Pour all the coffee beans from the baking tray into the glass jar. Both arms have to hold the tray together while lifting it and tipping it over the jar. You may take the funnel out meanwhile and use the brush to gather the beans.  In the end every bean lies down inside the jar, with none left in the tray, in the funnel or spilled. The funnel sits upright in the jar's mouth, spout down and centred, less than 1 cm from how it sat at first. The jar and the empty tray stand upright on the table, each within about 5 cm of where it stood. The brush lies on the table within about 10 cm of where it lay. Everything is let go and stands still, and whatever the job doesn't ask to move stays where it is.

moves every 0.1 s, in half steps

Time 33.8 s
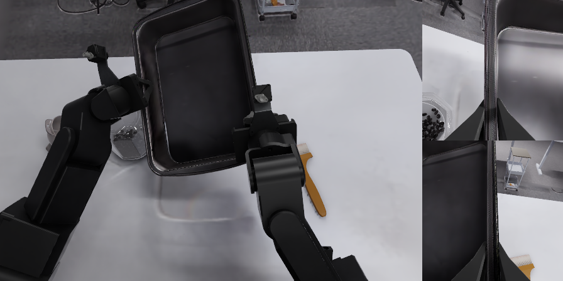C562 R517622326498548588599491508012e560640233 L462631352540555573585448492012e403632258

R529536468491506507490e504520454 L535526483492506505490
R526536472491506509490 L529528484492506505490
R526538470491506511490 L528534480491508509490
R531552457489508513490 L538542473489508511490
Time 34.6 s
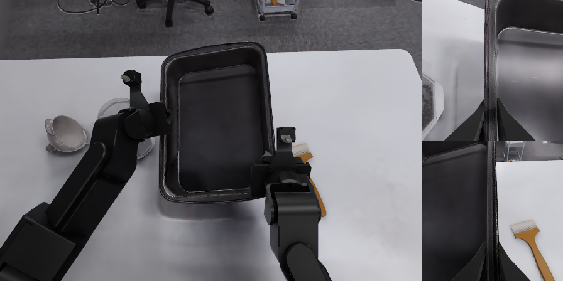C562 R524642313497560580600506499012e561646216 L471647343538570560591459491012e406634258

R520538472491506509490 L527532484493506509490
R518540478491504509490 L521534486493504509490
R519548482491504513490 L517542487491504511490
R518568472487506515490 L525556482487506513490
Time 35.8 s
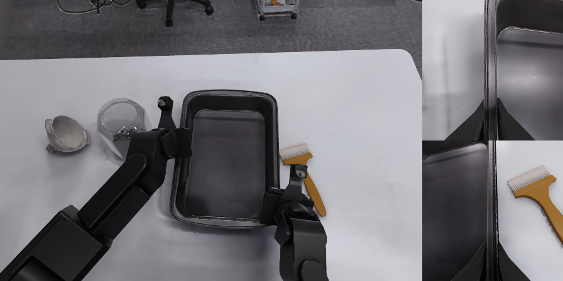C562 R529669304490571570597522491012e560649200 L477669337526584546596475490012e413634259

R504518500 L500518500
R504516500 L500516502
R504516500498500504490 L500516502498498500490
R504516498 L500516502
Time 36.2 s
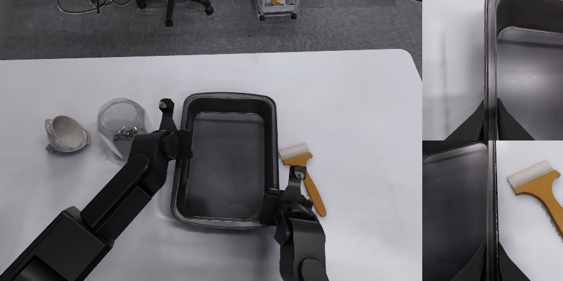C562 R529672304489571569597523491012e560649200 L476672337526585546597476491012e413635259

R504516496 L502516502
R504514496 L500514502498498500490
R502512496 L498512500
R504512496 L496512500
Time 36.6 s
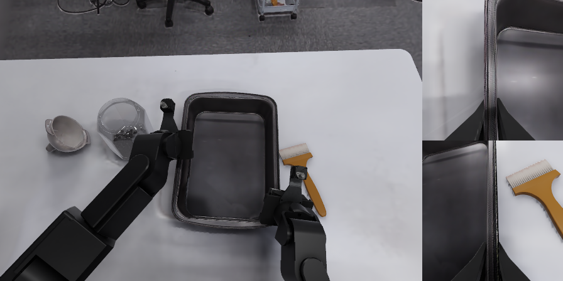C562 R529672305489571570597523491012e560649199 L477672337526584547596476490012e414635259

R504512496 L496512500
R504512496 L496512502
R502512496 L498512500
R502512496 L496512500
R502512496 L496512500
R502512496 L496512500
R502512496496500502539 L496512500496498500523
R502512496496500502539 L496512500496498500523
R504510496496502502532 L498508502498498500520
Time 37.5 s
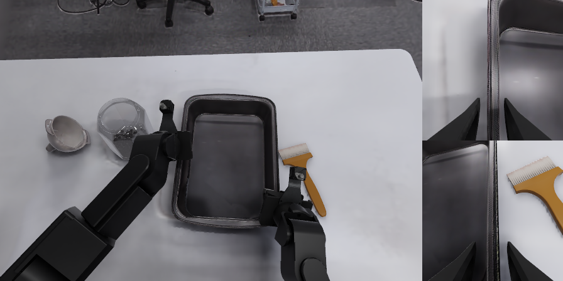C562 R529673304488571569597524492043e560649199 L476674337525585546597477491031e414635259

R504504498498502502512 L504500502
L506498502
L502498500
hold
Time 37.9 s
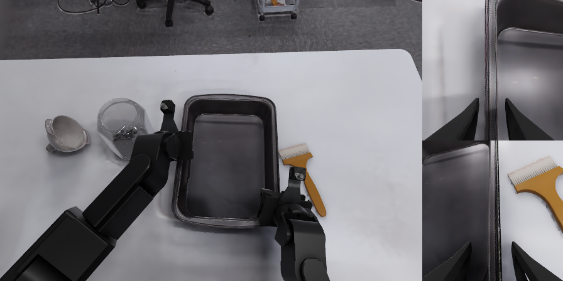C562 R529673304488571569597524492049e560649199 L477674337525585546597476491033e414635259

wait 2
R506478500 L500468498
R512454499 L500438494
R516424505 L498400480
R519402511510498497500 L493378466508500497500
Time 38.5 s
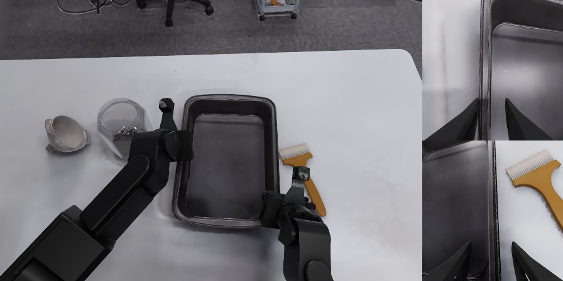C562 R529670301486575564596526490049e560649199 L477665332525588541597475494033e413634259

R525410516515500493500 L468392473512496495500
R530416526523500488500 L456418477511496493500
R526424524523500488500 L444442474505494494500
R522440520517500491500 L457460485506494498500
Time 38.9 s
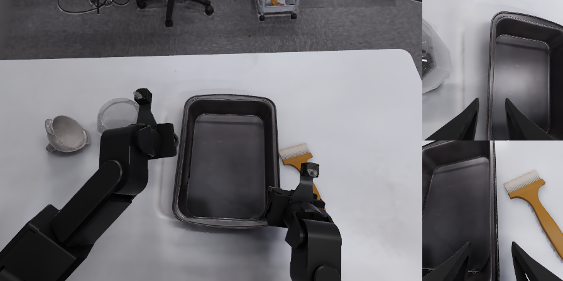C562 R532661302488572569597524492049e562648199 L469649328527584546596471497033e404632259

R524442520521500488500 L451478486506494498500
R528442522527502484500 L440490479502494494500e438492477
R530442518527502484500 L416488479502490494500e419488470
R519456513517500489500 L427486492504492502500
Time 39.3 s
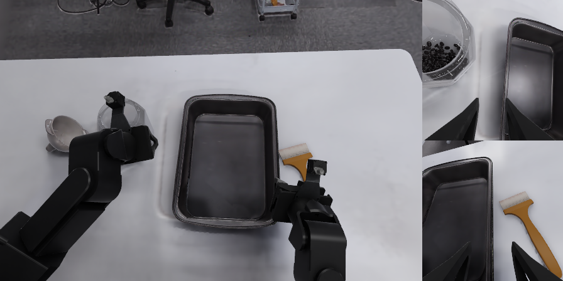C562 R535655305494563578598519492049e564648199 L457647326526583549595469502033e395631255

R521460508517500487500 L445490490504494498500
R525454510521500484500 L447496488504496494500
R527452508523500484500 L427502486501492492500
R522462504517500489500 L431500491500492498500e445488470
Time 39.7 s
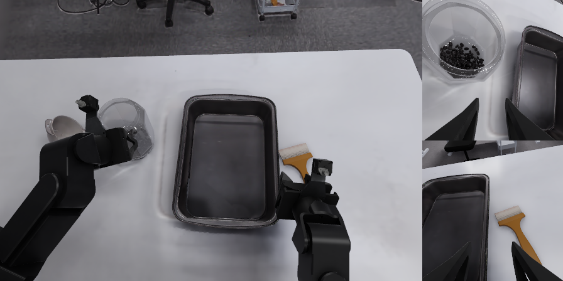C562 R538650306498554584599513493049e565647198 L447647325528582550593464506033e387632249

R520464504517502489500 L438496497502492498500e450484476
R523458506521502484500 L438494499504494496500
R523456506523500484500 L420494502504492496500
R518464503515500487500 L434502497500492500500
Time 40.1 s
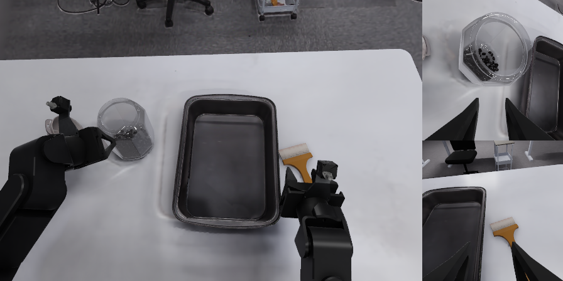C562 R540646307503544590599507493049e566646196 L435646325528580553591461510033e379630243

R518470501513500489500 L438500499500492498500
R514466505517500489500 L436500501502492494500
R518470503517500487500 L414504501502488496500
R514474503513500489500 L430506500500492500500
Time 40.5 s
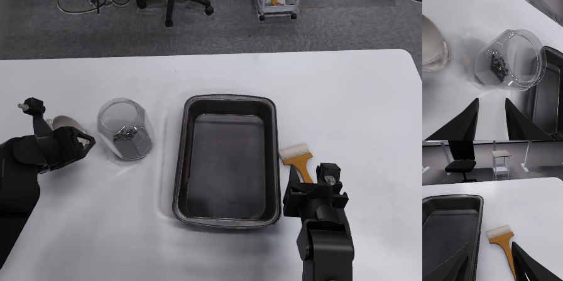C562 R542643308505537593600503493049e567646195 L424645326530578556589456514033e374629237

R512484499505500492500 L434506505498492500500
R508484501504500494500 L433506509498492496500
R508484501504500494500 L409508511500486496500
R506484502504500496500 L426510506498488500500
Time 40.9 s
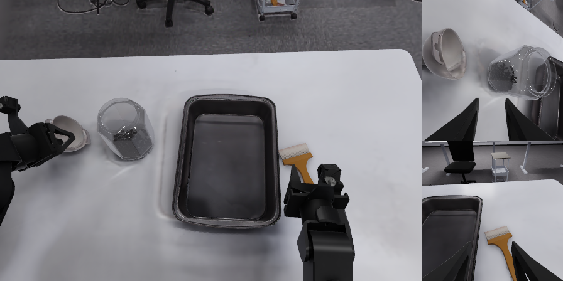C562 R542643308506536593600502493049e567646195 L412645328529576558586453518033e370628234

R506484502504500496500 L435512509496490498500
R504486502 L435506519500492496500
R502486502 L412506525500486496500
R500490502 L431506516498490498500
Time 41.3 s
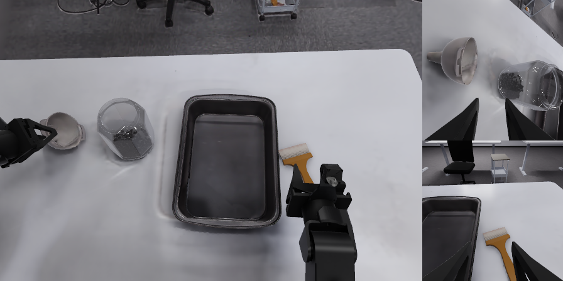C562 R543642308507535593600501493049e568646195 L403645332530575559584450521033e368627232

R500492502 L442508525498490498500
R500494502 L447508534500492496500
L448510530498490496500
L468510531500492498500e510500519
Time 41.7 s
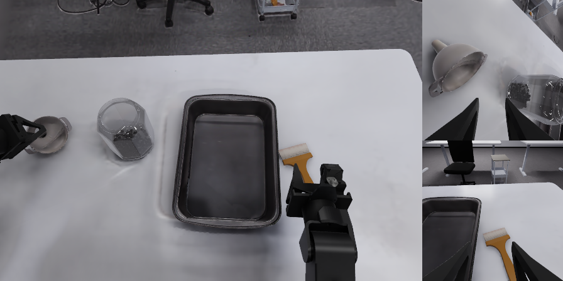C562 R543641308507535594600501493049e568646195 L394649336529575560581448526033e367626233

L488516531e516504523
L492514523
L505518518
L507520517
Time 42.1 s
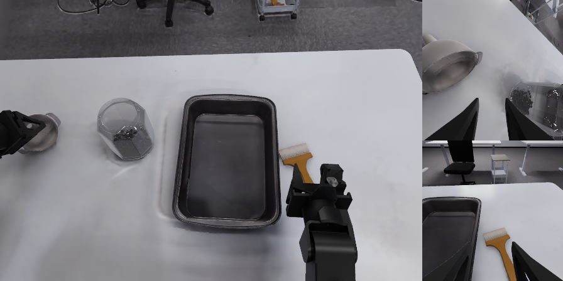C562 R543641308507535594600500493049e568646195 L392651340528574561581448527033e369626235

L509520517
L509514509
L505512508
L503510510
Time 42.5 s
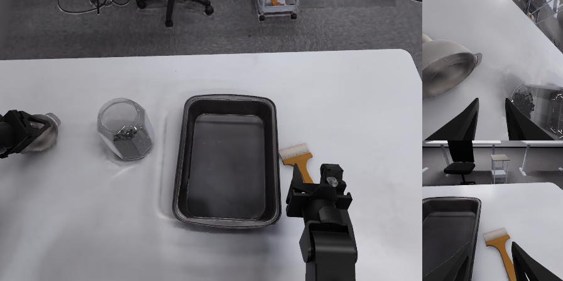C562 R543641308507535594600500493049e568646195 L393654342528574561581447527033e370627237

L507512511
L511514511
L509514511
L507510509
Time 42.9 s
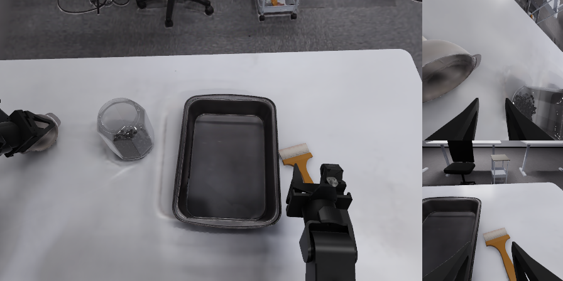C562 R543641308507535594600500493049e568646195 L394656343528575560580447527033e372627238

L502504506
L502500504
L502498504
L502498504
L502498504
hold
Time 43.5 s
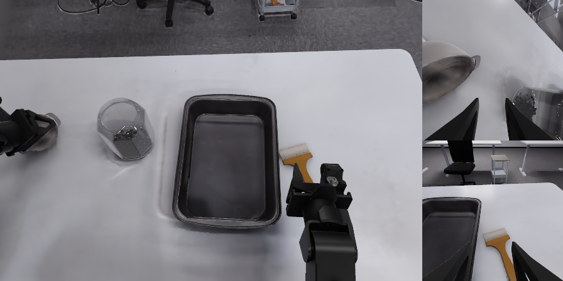C562 R543641308507535594600500493049e568646195 L394656344528575560581448527033e372627239

hold
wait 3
L491500489508504501500
L482500477516510501500
L458504455522512500500
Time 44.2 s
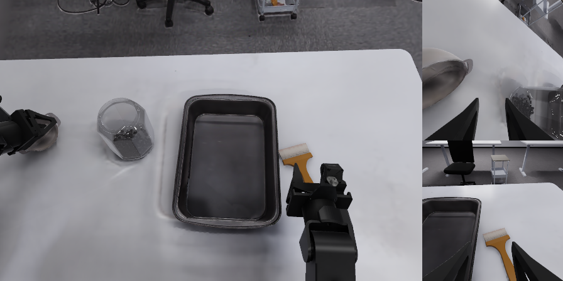C562 R543641308507535594600500493049e568646195 L395655344532568566582445517033e371628235

L439512439526514502500
L419510440526512504500
L418508448524510504500
L433514463516506503500
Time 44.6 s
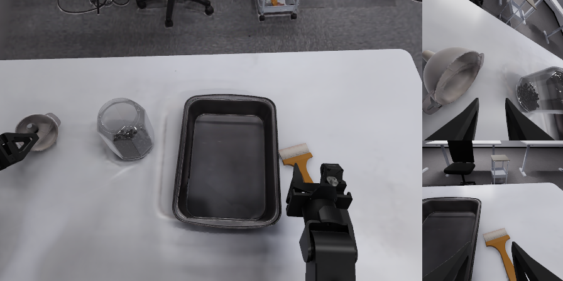C562 R543641308507535594600500493049e568646195 L387655336539554574583444497033e365628222

L427528464512504503500
L423524468520510500500
L421526470512504503500
L414536479512502503500
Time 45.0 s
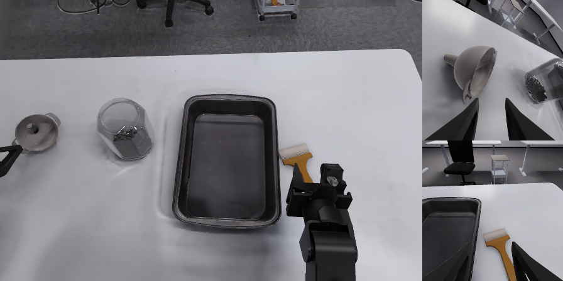C562 R543641308507535594600500493049e568646195 L376659330546542578582446480033e361624219

L431526486524512502500
L428540498518506503500
L435528511518504503500
L461520517512502501500
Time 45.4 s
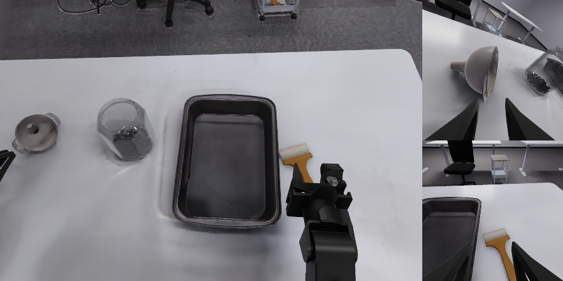C562 R543641308507535594600500493049e568646195 L370663330554529579580452463033e360622225

L471526518502498500500
L495524512
L499516514
L511512509
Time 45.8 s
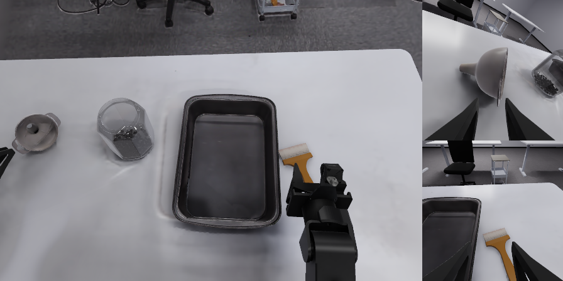C562 R543641308507535594600500493049e568646195 L367666333553528580580453463033e361619233

L512512505
L509506507
L505504508
L507504509
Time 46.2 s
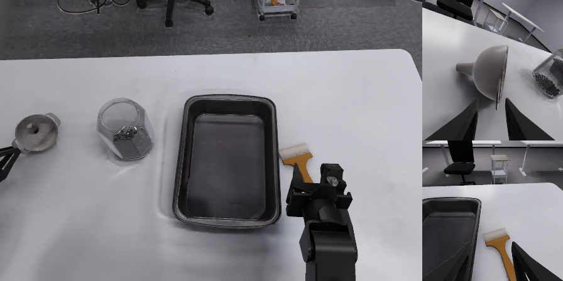C562 R543641308507535594600500493049e568646195 L369668335553528580580453463033e363620235

L513508507
L511508507
L506504504
hold
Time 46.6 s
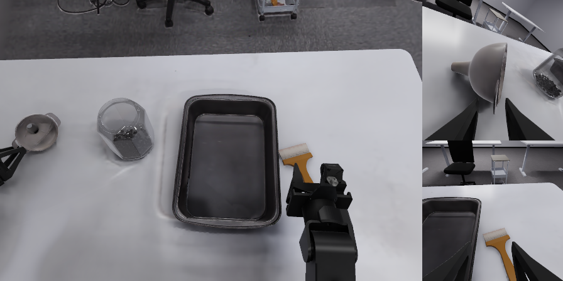C562 R543641308507535594600500493049e568646195 L371669336553528580580453463033e364620236

hold
hold
L498498500500498500467
L498500500500498500467
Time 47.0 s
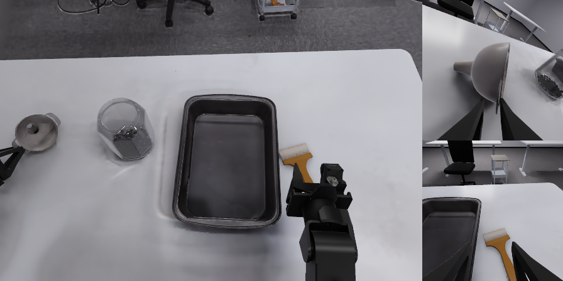C562 R543641308507535594600500493049e568646195 L370669336552529580581453464012e364620236

L500498500502500500481
L500496502
hold
hold
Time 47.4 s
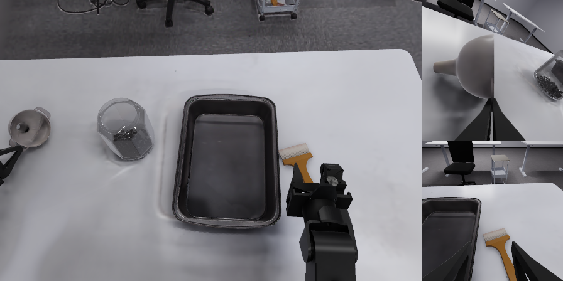C562 R543641308507535594600500493049e568646195 L370669336552528581581453464001e364621236

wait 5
L500480500
L500462500
L502432500502504498500
L502422498
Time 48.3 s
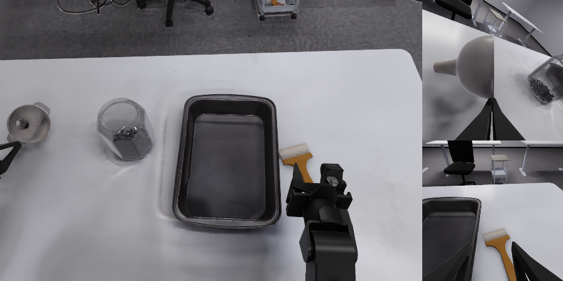C562 R543641308507535594600500493049e568646195 L372662337554529579579450465001e363622232

L498392500498506496500
L500374498493510489500
L518372501489516487500
L534380501485516483500
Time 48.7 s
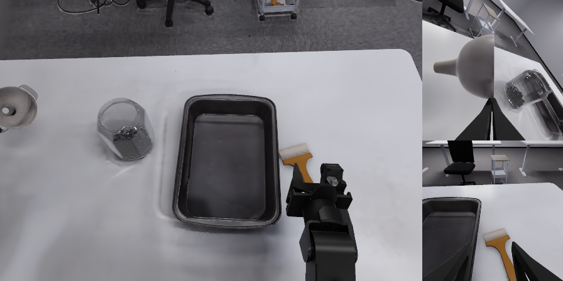C562 R543641308507535594600500493049e568646195 L374642336562531572570437467001e359619228

L548394502484518481500
L558402501484520479500
L563412505484518479500
L571420504484518479500
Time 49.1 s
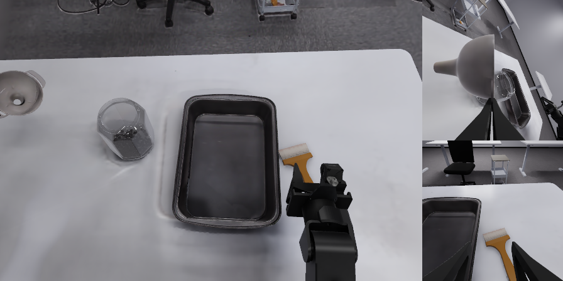C562 R543641308507535594600500493049e568646195 L385626336575529560554421471001e358617230

L574440502482518479500e512500529
L577454504484518479500
L557468505491512485500
L562482503489512485500
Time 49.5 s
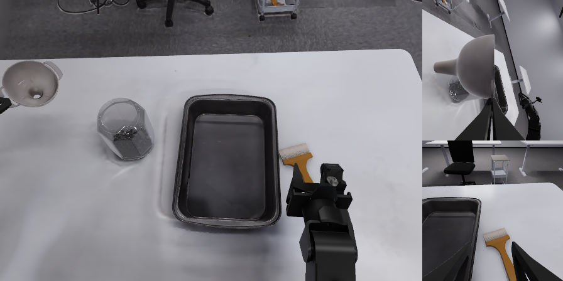C562 R543641308507535594600500493049e568646195 L396619336583526549541412477001e360617235

L568486501482514477500
L554486504491512485500
L561492505491512485500e512498525
L564496503482512481500e514500525
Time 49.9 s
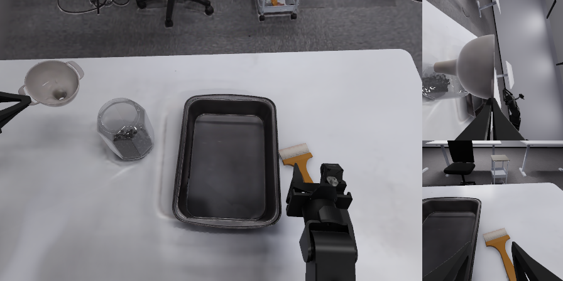C562 R543641308507535594600500493049e568646195 L408618336590518540526405485001e364619239

L554500502485512489500
L558494503491512487500
L572496502487512483500
L570498502487510483500
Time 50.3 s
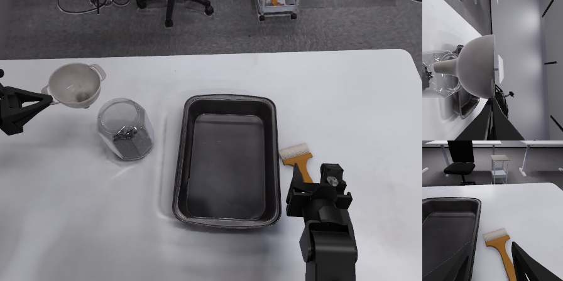C562 R543641308507535594600500493049e568646195 L417618337593514533518402493001e367620243

L566516499491510487500
L552528500493508491500
L540532503493506493500
L520540504496502494500
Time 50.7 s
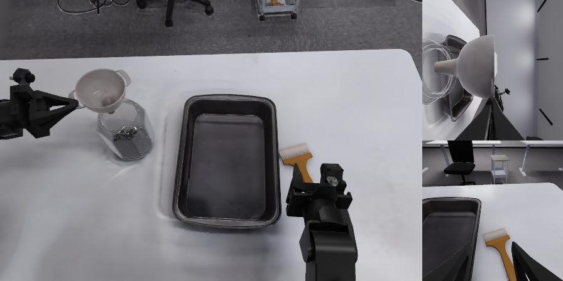C562 R543641308507535594600500493049e568646195 L429622336596508526510401496001e373624245

L502542504
L496546502
L498540502
L500536502
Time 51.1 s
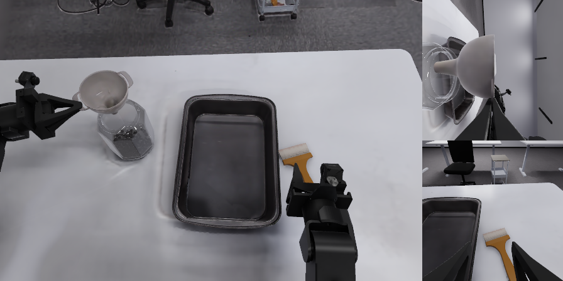C562 R543641308507535594600500493049e568646195 L428626337596507527508401494001e375625246

L500534500494500500500
L500532500
L500532500
L502534498
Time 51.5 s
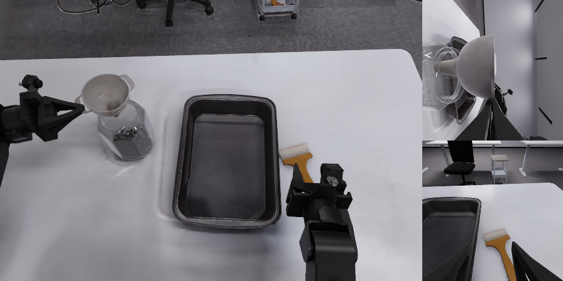C562 R543641308507535594600500493049e568646195 L428628338596507526508400495001e375625246

L502534498
L500532498
L500524498
L500518498
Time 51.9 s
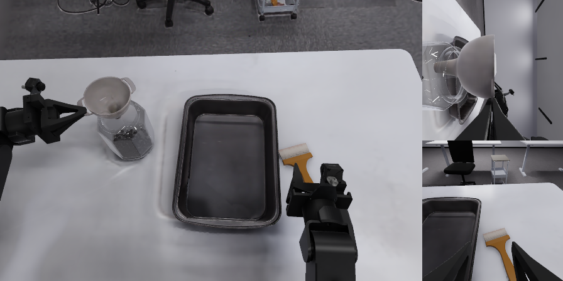C562 R543641308507535594600500493049e568646195 L428631338596507526508400495001e376626246

L500516498
L500516498
L500516498
L502514498
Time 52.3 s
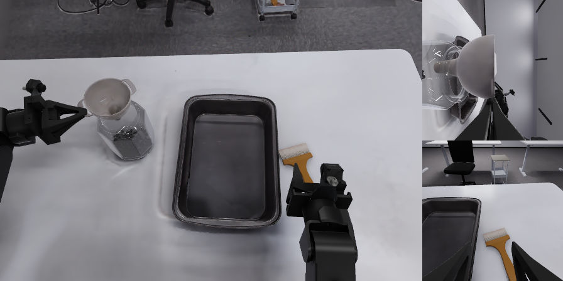C562 R543641308507535594600500493049e568646195 L428632337596507527509400496001e376626246

L502508498
hold
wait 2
L502506496
L505512492498500502500
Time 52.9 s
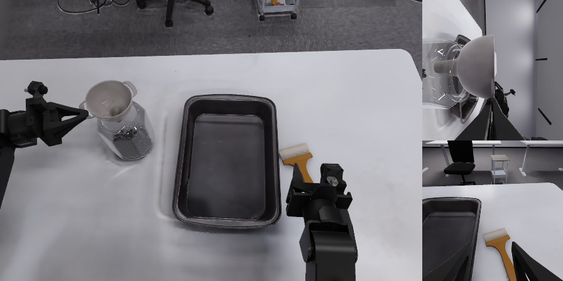C562 R543641308507535594600500493049e568646195 L429633337596508526509400497001e376626246

L505510494
L507504493
L506502496500502500500
L507504493
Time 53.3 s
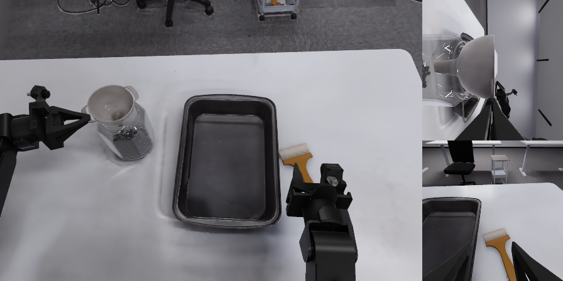C562 R543641308507535594600500493049e568646195 L429635336596509526509400498001e376627245

L506508496
L506510496
L504508498
L502508500
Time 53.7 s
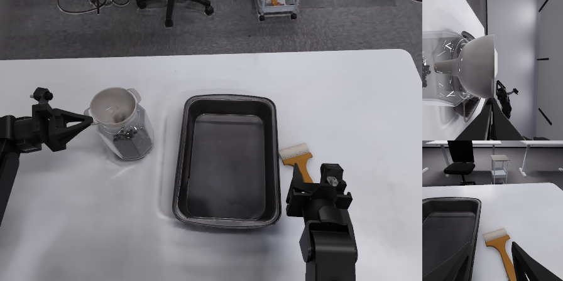C562 R543641308507535594600500493049e568646195 L430637335596509526510400498001e377627245

L500506500
L500506500
L500506500
L500504500
L500504500
L500504500
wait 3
L500502500498500502528
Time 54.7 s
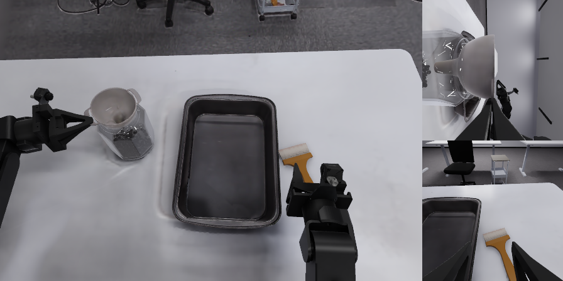C562 R543641308507535594600500493049e568646195 L430637335596509525510401498004e377628245

L500502500498500502528
L500498500500500500521
L498494500
L498494500
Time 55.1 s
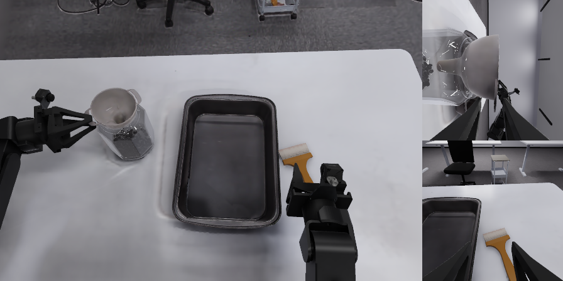C562 R543641308507535594600500493049e568646195 L430638335596510525510401499027e376628244

L498496500
L500496500
L500496500
hold
L475496484
L451494470
L439488463
L437478471
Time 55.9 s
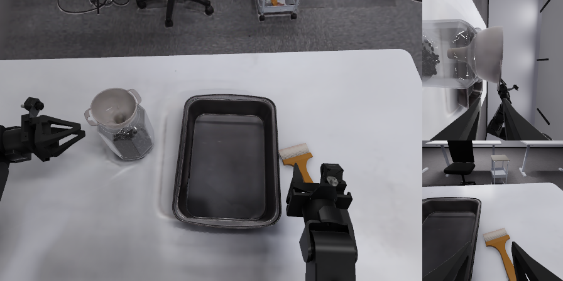C562 R543641308507535594600500493049e568646195 L423638330596510525510400501027e373627239

L456472477
L472478480
L479484486
L481468489
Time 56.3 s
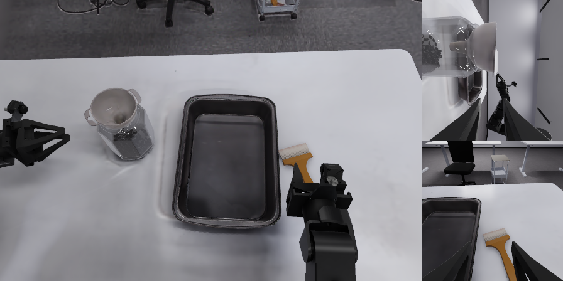C562 R543641308507535594600500493049e568646195 L418636327596510525510400501027e369626236

L481448491
L488454495506502502500
L494474498506500502500
L500490500
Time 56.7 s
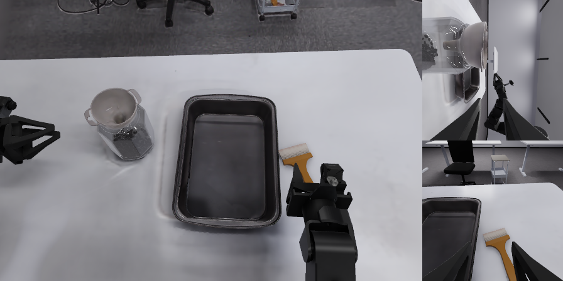C562 R543641308507535594600500493049e568646195 L415631326596510525510401500027e366624234

L502490500
L502492500
L500494500
L500494500
L500494500
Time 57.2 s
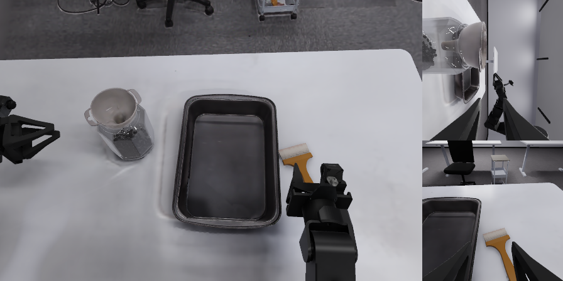C562 R543641308507535594600500493049e568646195 L416630326596510525510401499027e366624234

L500496500
hold
hold
hold
